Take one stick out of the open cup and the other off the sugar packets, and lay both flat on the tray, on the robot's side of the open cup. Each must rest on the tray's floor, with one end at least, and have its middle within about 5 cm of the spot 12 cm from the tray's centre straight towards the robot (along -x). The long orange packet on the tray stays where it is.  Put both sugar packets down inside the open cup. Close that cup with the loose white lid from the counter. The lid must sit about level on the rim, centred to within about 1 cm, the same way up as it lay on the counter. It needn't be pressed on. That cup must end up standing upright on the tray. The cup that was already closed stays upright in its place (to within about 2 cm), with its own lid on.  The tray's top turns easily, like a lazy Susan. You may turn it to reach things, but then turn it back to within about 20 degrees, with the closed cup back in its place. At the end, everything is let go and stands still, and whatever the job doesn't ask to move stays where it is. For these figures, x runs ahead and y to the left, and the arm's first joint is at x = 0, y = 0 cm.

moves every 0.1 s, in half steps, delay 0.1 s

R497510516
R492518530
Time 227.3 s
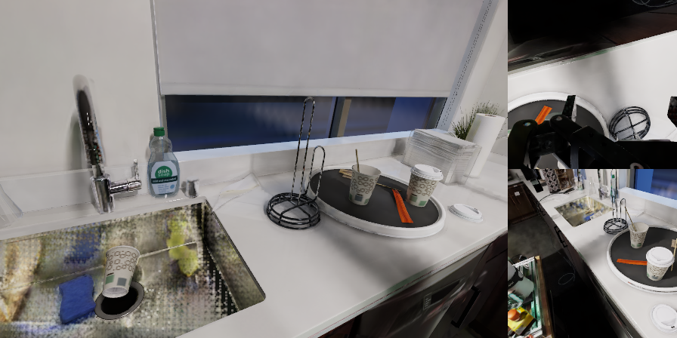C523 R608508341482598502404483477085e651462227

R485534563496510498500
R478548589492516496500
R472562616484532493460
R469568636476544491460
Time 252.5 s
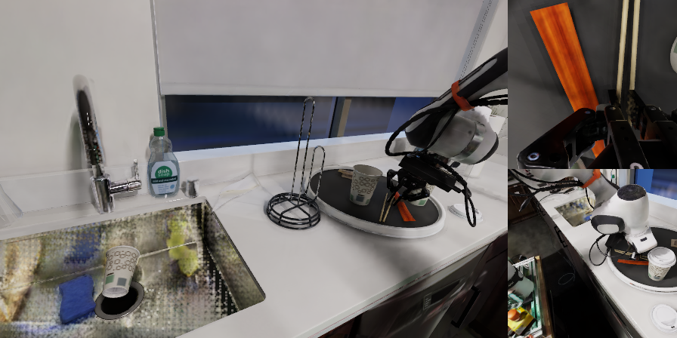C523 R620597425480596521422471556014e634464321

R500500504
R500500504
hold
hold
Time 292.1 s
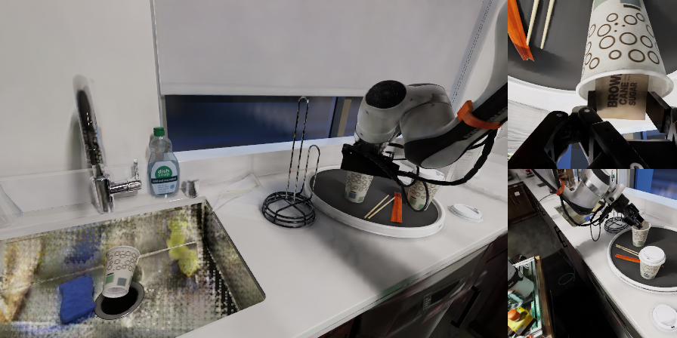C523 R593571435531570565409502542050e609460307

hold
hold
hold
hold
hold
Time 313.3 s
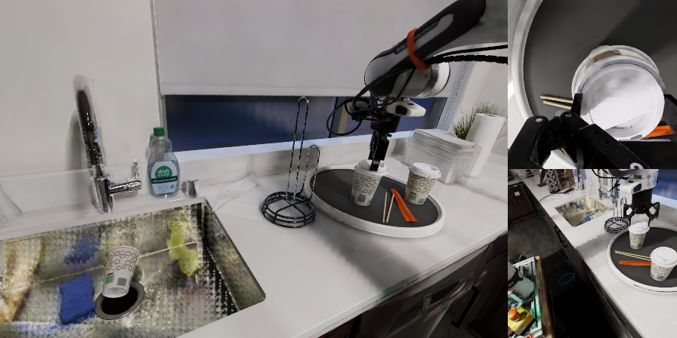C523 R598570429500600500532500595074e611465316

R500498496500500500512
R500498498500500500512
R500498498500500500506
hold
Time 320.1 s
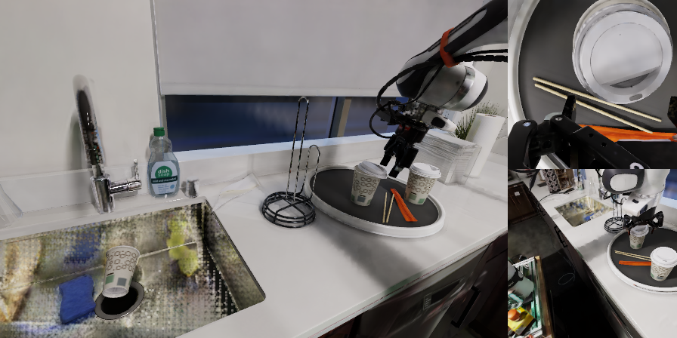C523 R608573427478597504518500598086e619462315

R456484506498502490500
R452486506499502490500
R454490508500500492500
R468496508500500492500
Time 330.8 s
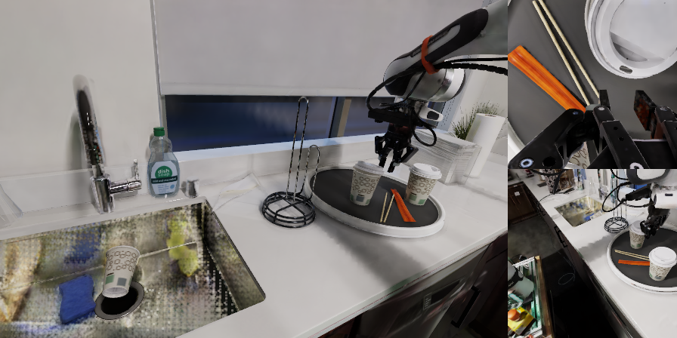C523 R613573436489599493454501589033e619471326

R485510521497496510540
R485510519496494508540
R487508517496496508532
R489508517496496508523
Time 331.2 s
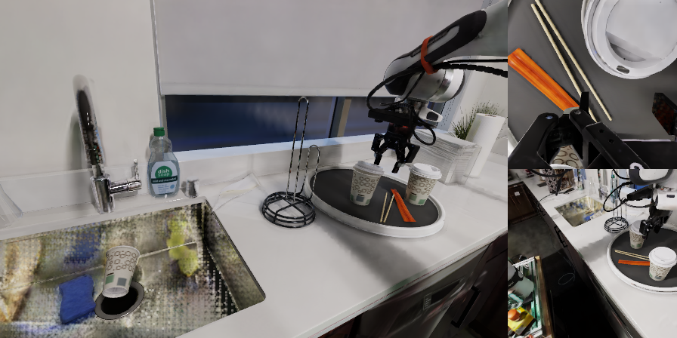C523 R612574437488599492454501589066e620472327

R493506518498496508515
R497502518500498504507
R497496514
R496492508
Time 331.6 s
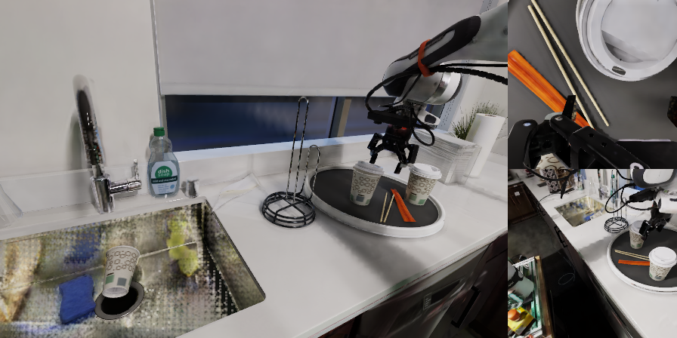C523 R612576438485598490453501588085e620474330

R496492502
R498494498
R500498496
R500500496
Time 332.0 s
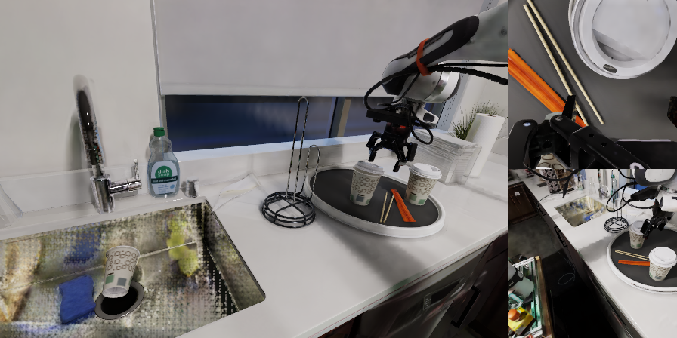C523 R611575439485598491452501588085e620475330

R502500496
R502500496
R500500496
R500500496
R500500496
R500500496
R500500496
R500500496
R500500496
R500498496
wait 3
R494494494502488500500
R488492491502476500500
R475490483502470500500
R467490478502470500500
R461488472500478498500
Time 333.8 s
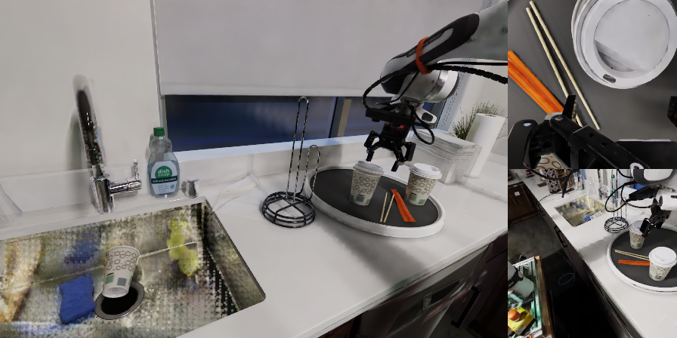C523 R608574438484598490446500584085e619474329

R458488468500486496500
R460488466500490496500
R462488468500492496500
R473490473502496496500
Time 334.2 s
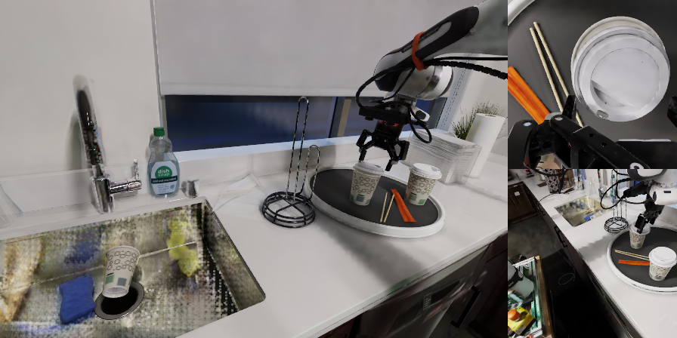C523 R600573434484598489441500581085e617472327

R481492481
R494496490
R502500496504498496500
R508502502504498494477
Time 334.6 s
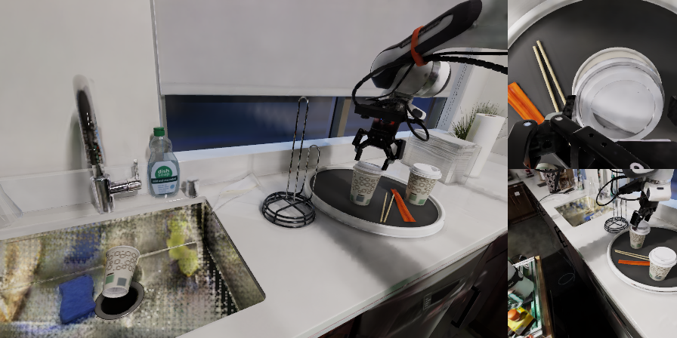C523 R596571431484598488440500580085e617470324

R510502503504498494477
R508502506504500494479
R508502506504500496486
R506504506502500496487
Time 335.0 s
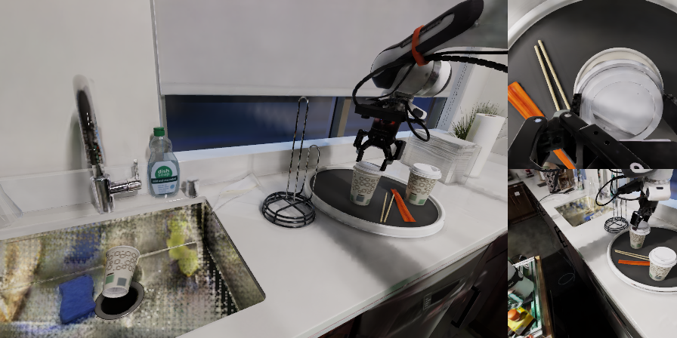C523 R596571431485598489440500580075e617470324

R506504504502500498488
R504504502500500498488
R504504502
R502504502
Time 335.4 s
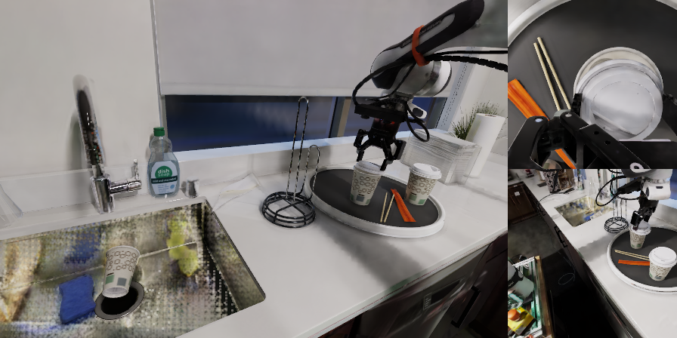C523 R597571431486598489440500580074e617469324

R502504502
R502504502
R502504502
R502504502
R502504502
R502504502
R502504502
R502504502
R502504502
R502504502
R502504502
R502504502
R502498502502500498490
R500494502
R500486500508500492490
R498480498511500485490
R490474493515498481490
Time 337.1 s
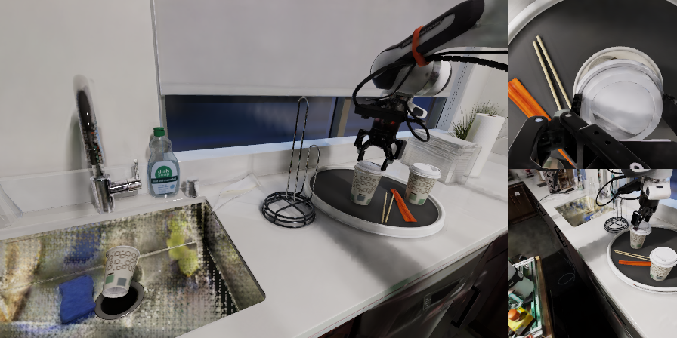C523 R598571432488599490440501580074e616469323

R481470481517498481490
R477468475515500485490
R476464469511500489490
R485466473508500496490
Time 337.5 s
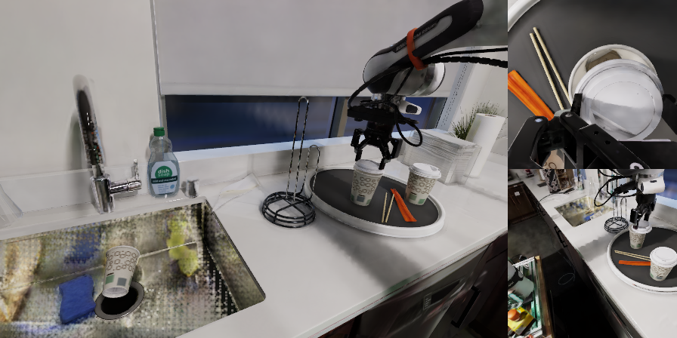C523 R596570431499600497440502580074e614468321

R493468480506500500490
R499472486
R501474488
R498476490
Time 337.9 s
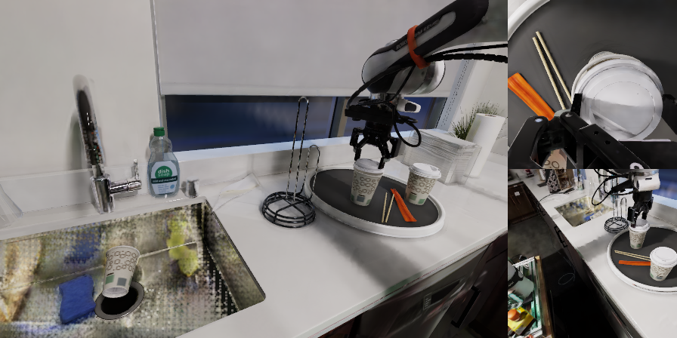C523 R595569430501600498440502580074e614466318

R495478488
R494484490
R496492494
hold
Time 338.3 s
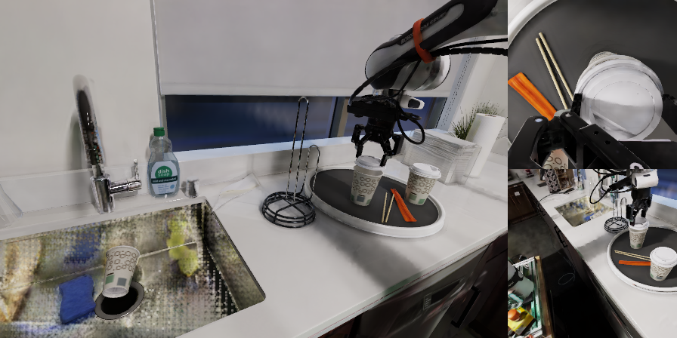C523 R594566428500600500440500580074e615464316

R500504502
R500504504
R500504504
R498502506
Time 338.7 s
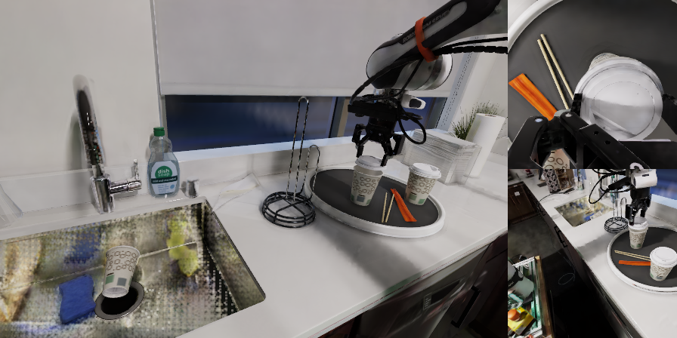C523 R594566428500600500440500580074e615463315

R498502506
R498502506
R498502506
R498502506
R498502506
R498502506
R498502506
R498502506
R498500504
R498500504
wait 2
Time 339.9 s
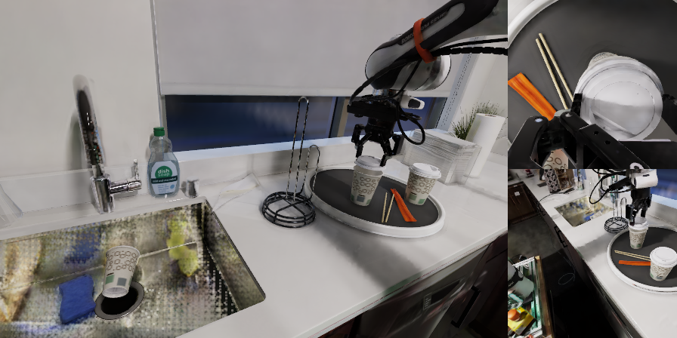C523 R594566429500600500440500580074e614464316

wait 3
R502508496
R502516496
R502524496
R502528496
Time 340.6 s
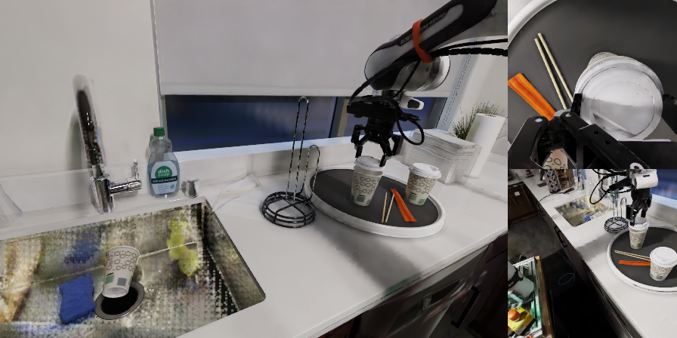C523 R594567429500600500440500580074e614464316

R502522496
R502514496
R500508496
R500504494
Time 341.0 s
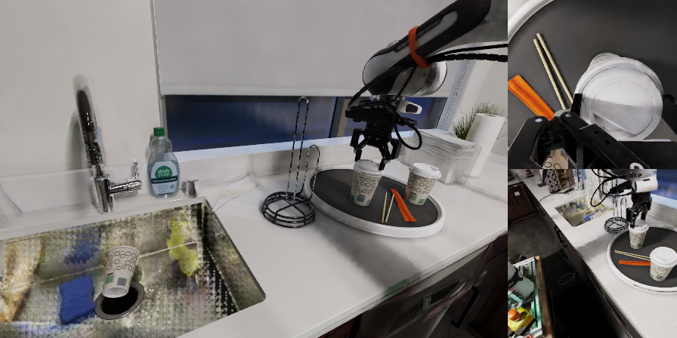C523 R594570429500600499440501580074e614465317

R500502494
R500502494
R500502492
R500500492
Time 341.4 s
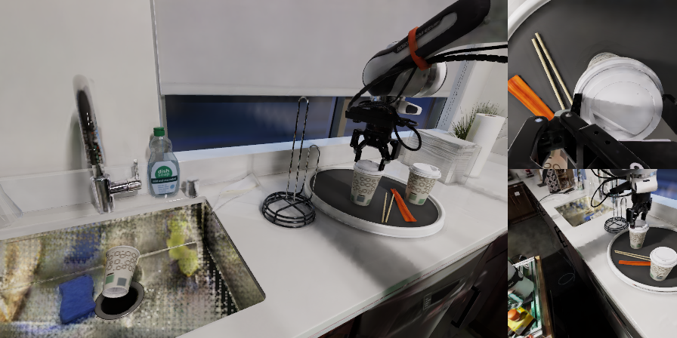C523 R594570429500600500440500580074e614465317

R500498494
R500494494
R500494494
R500494496
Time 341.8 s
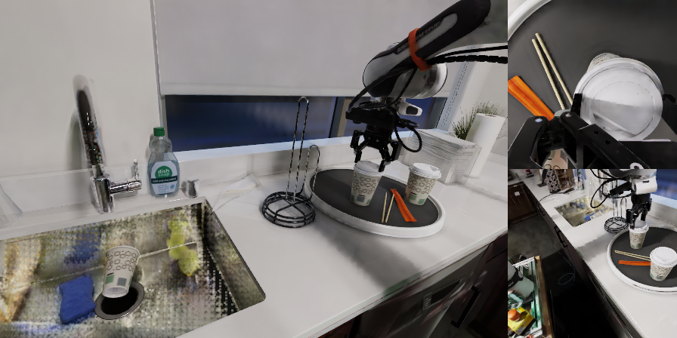C523 R595571429500600500440500580074e614465317

R498496496
hold
hold
hold
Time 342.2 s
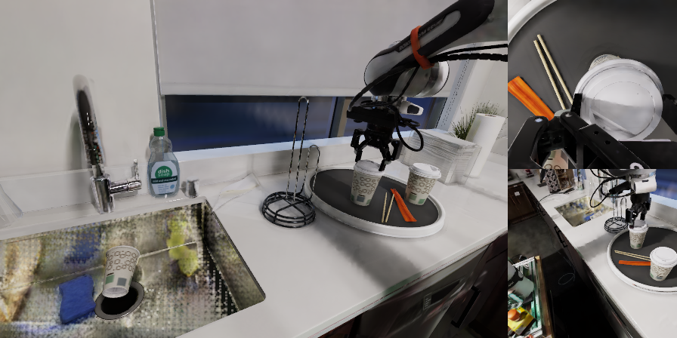C523 R594570428499600500440500580074e614464316

hold
hold
R502500502500500498514
R502500502500500498512
R500500502500500498512
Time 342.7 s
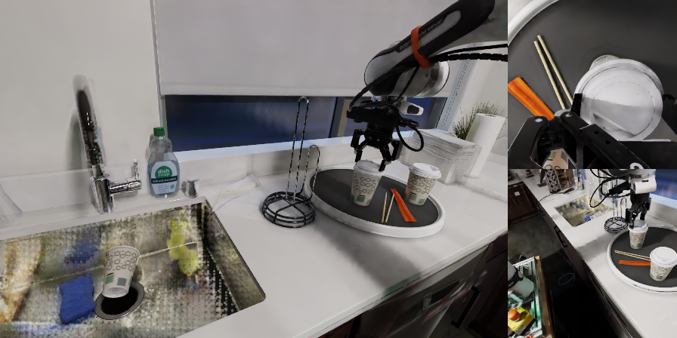C523 R594570428499600500440500580077e614464316

R500500502500500498505
hold
hold
hold
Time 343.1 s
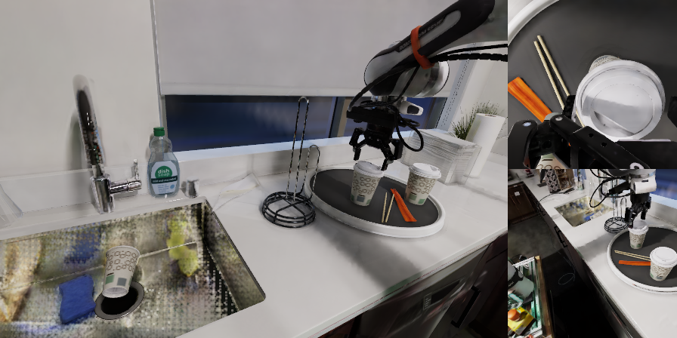C523 R594570428499600500440500580086e614464316

hold
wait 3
R502480502
R502460502
R504438492
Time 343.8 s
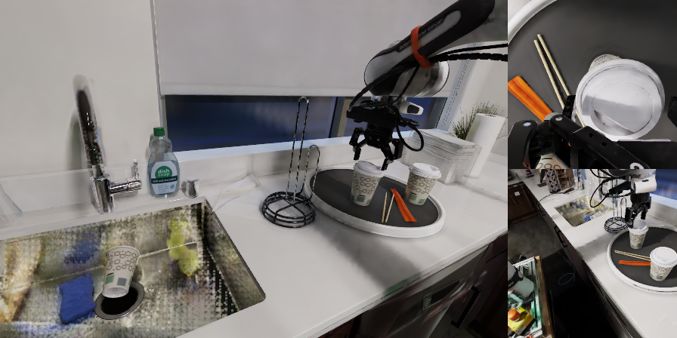C523 R594569428500600500439500579086e614464316

R509422478
R518404451
R526392429
R526404421
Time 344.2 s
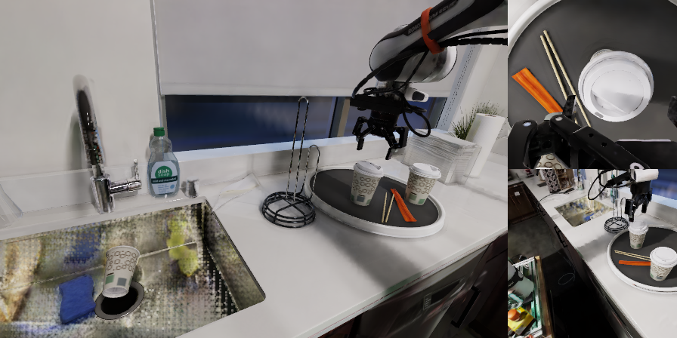C523 R595559427500600501439500579086e617461313

R526424419
R519458435
R512486451
R506502468
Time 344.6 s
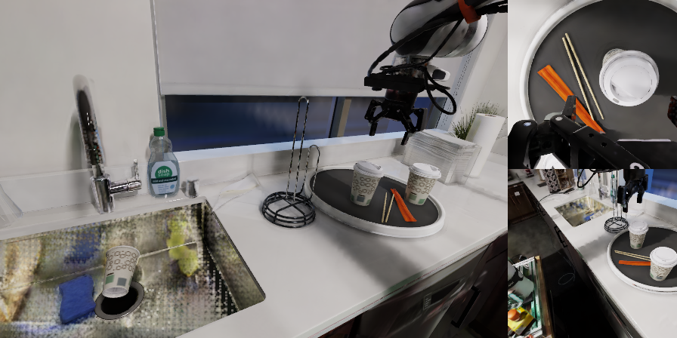C523 R598547420500600501439499579086e622456304

R505508476
R503508482
R503504484
R503502488
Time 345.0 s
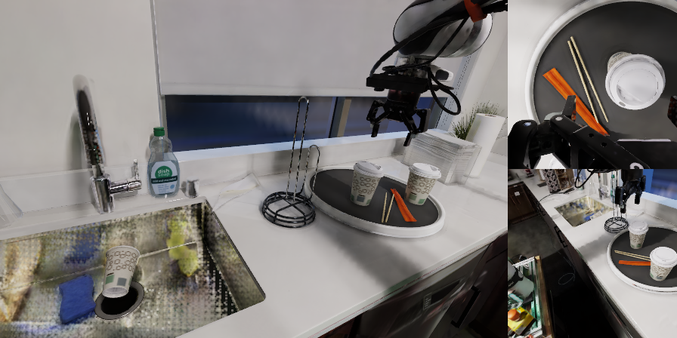C523 R598547418500600500439500579086e623455303

R503498490
R502496494
R502496496
hold
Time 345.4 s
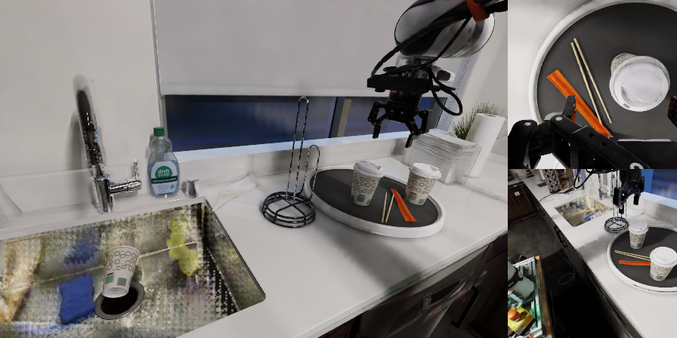C523 R599548417500600500440500580086e623454302

hold
hold
hold
hold
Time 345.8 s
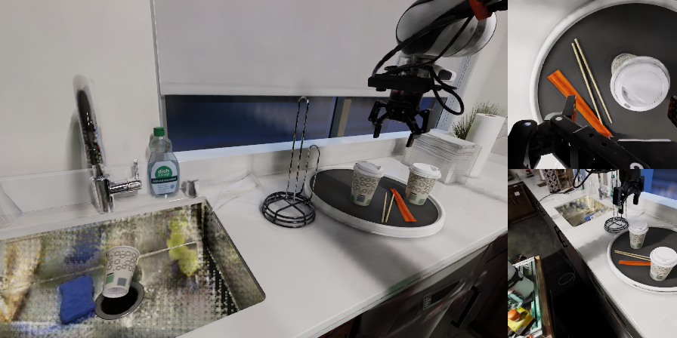C523 R599547416500600500440500580086e623454302

hold
hold
hold
hold
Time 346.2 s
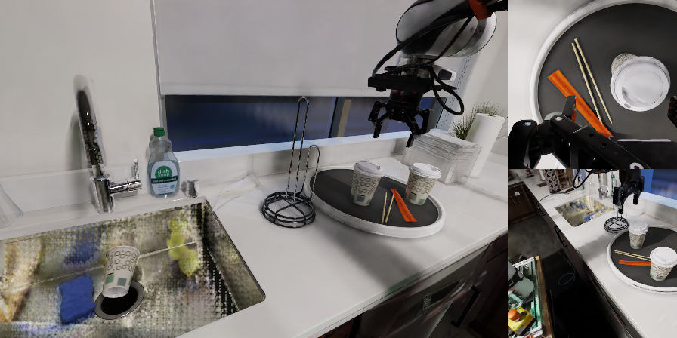C523 R599547416500600500440500580086e623454302

hold
hold
hold
hold
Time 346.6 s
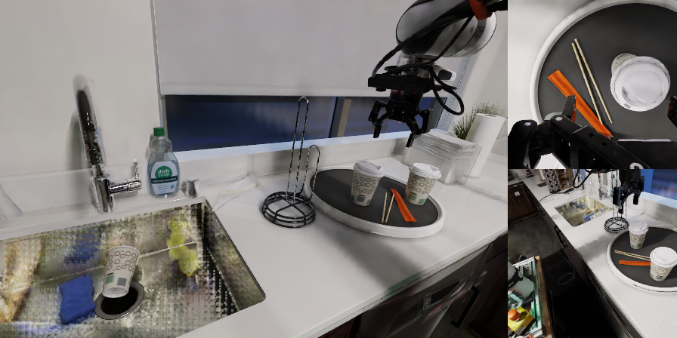C523 R599547416500600500440500580086e623454302

hold
hold
hold
hold
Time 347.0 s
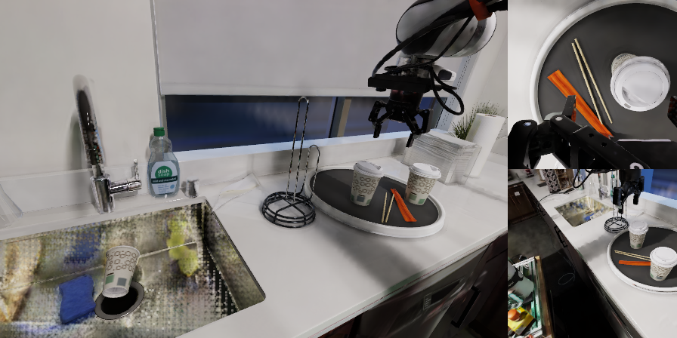C523 R599547416500600500440500580086e623454302

done
